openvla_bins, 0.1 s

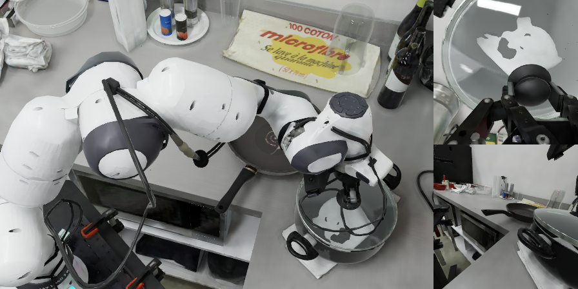R 323 124 1124, 24 58 78, 4 -81 59, 47. Camera 1151, 1 -59 -81

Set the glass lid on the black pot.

128 129 130 128 128 128 21
